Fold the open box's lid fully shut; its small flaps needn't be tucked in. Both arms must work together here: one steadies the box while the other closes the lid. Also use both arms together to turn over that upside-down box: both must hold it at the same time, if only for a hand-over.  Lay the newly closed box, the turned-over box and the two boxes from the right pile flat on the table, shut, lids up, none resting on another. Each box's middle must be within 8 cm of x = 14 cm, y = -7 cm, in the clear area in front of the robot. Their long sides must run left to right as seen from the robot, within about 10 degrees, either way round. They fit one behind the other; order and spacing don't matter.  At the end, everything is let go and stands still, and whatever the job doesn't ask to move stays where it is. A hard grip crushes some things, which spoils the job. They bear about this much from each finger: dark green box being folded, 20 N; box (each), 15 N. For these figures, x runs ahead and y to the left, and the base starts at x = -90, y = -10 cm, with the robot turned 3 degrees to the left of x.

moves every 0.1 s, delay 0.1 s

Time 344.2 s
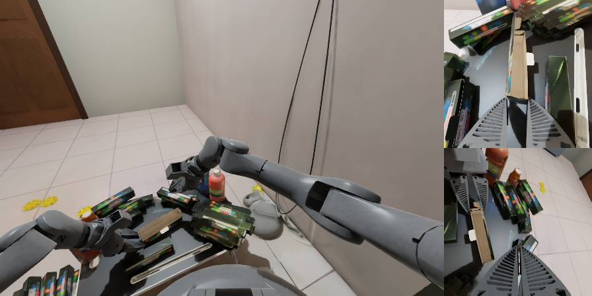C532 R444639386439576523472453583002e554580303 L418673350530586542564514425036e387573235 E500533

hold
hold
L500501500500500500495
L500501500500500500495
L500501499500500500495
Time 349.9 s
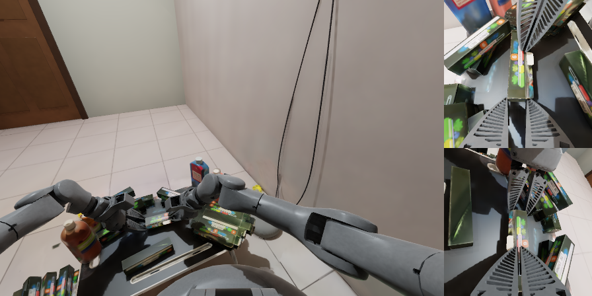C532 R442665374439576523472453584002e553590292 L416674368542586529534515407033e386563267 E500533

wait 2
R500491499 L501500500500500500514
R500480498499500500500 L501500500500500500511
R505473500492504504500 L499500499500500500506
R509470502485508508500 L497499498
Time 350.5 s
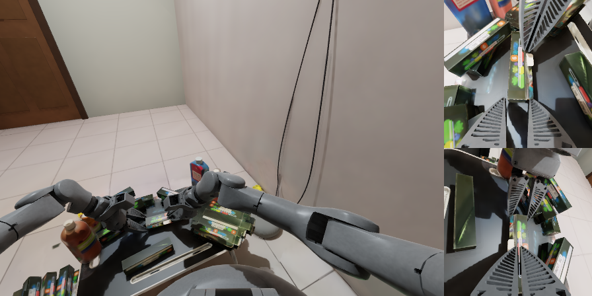C532 R442659372438576520474456586002e554590293 L416673368543586529534515407043e386563266 E500533

R514478500480511511500 L495494497
R515487496476512513500 L494490496
R516494495474512513500 L492486493e493485496
R516496495474512512500 L489484491e492482495
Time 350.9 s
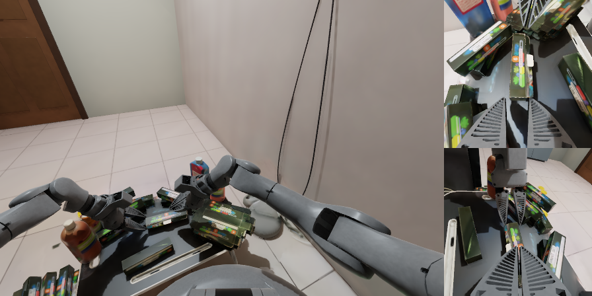C532 R448651372427568508495483598002e556589293 L415669367544585530534515407043e384560264 E500533

R515495495474513513505 L490481488498497500500
R515494494474513513505 L495479486498493499500
R515495494474512513511 L509486476496486496500
R514494494474512513510 L521495466493480493500
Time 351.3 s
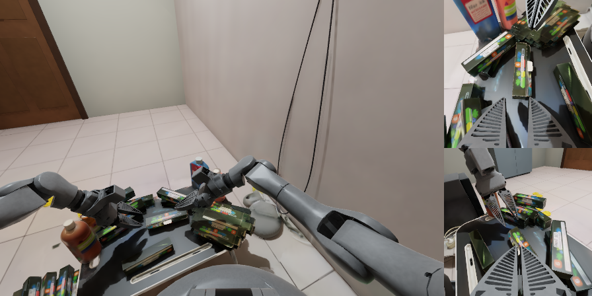C532 R454648371416555499512520597008e556590293 L415658365544583535545513412043e380552257 E500533

R514493495474513513514 L522502445490482493509e492488453
R514493494474512513510 L518502432490486494509e495498442
R514494493474512514514 L510507424491494495513
R514493495474512514510e508504496 L501510423493501497510e499501444
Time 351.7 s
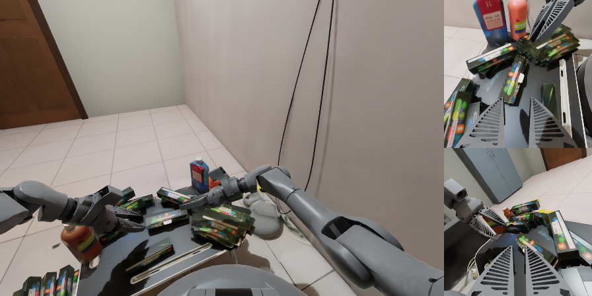C532 R460644370407537499521555581026e556591292 L422651350544581539562503422054e378547240 E500533

R514494494473512513515e509506494 L491511435495506499507
R519496498474513512511 L488507448497509500500
R517495497474513513514 L490515468499507501500
R515497494474512513510 L493526482499504501500
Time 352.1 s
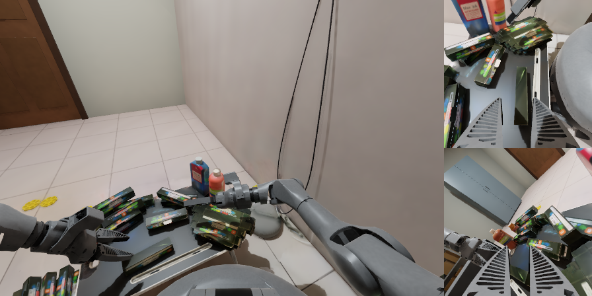C532 R465640369402519506519584551044e558593289 L419654330548582531554500416060e378547227 E500533

R513496494475511512514 L496518493
R512495494476510512510 L496504501
R510494494479509511512 L497501501
R508496494481509510508 L497501500
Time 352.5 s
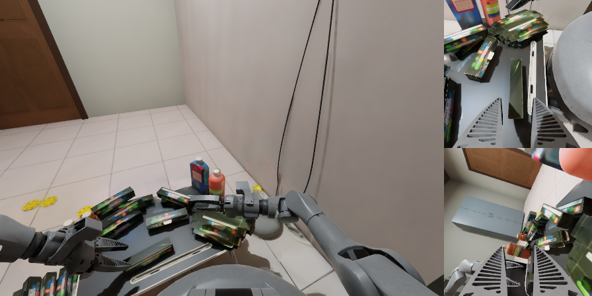C532 R471637368402506517510598519060e558597284 L418658328549582530553500415060e378548227 E500533

R506496494484507509500 L497501500
R505496493485506508500 L497501500
R503496496492503505500
R498499495497500502500e503503495
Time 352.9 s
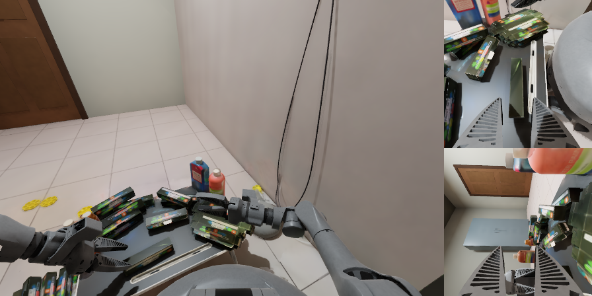C532 R474636367403501525501600500064e557599279 L418658328548582530553500415060e378548227 E500533

R499498499e505502498
R503501502
hold
hold
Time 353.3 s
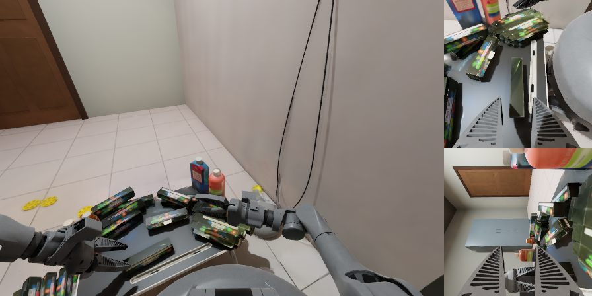C532 R474636366403501525501600499064e558600278 L417658328548582530553500415060e378548228 E500533

hold
L503509501
L505517502
L506520505501499500495
L505519508501499500495
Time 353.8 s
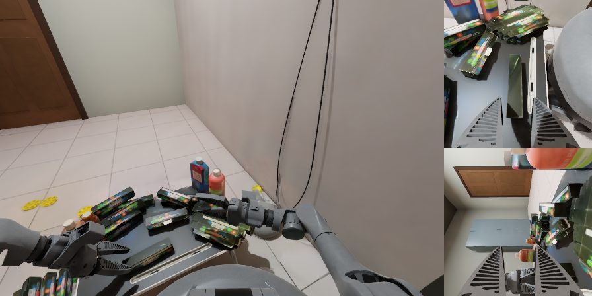C532 R474635366403500525500600500064e558600278 L419664328548583530553500415059e378550230 E500533

L505518507501500499495
L504514508
L503510507
L502507506
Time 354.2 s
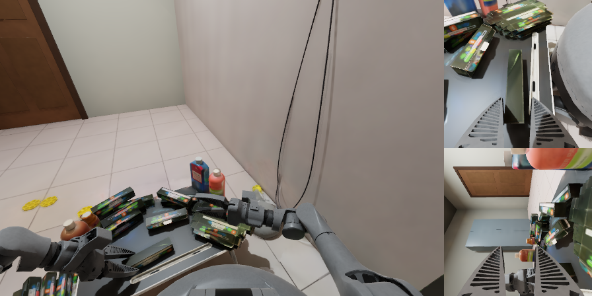C532 R474635366403500525500600500064e558600278 L421671329548582530553500415054e379552233 E500533

L501504504500499500495
L501501503500499500495
L501501501500500500495
L502501500500500500495
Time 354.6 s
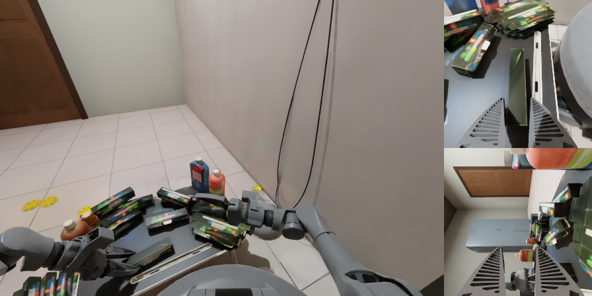C532 R474635366403500525500600499064e558600278 L421672330548582531553500415048e379554233 E500533

L502500500500500500495e501504497
L501500500500500500495e501504497
L501499501500500500495
hold
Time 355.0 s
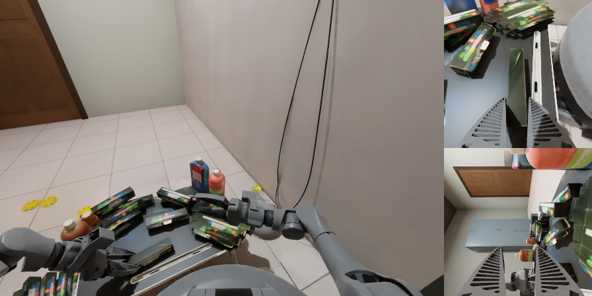C532 R474635366403500525500600499064e558600278 L421672330548582531553500415040e379554233 E500533

hold
hold
hold
L500490500500500500495
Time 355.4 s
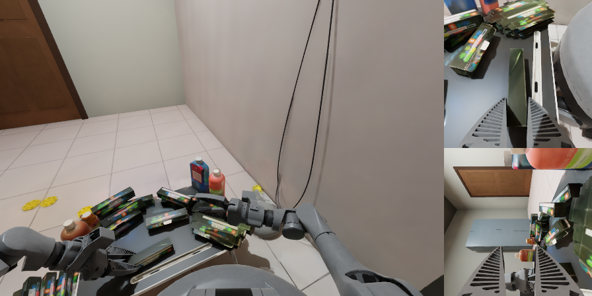C532 R474635366403500525500600499064e558600278 L421672330548582531553500415039e379553233 E500533

L500480500500500500495
L502469496499500499495
L504461494498500498508
L512466498495494490500
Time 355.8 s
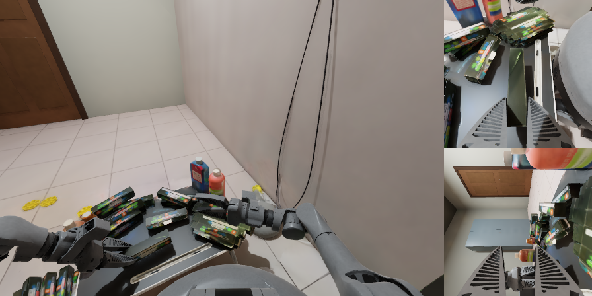C532 R474635366403500525500600499064e558600278 L420658333548582532554502416039e379551231 E500533

L520474503491488481500
L519481513491485477500
L518487518491485477500
L518488520491484476500
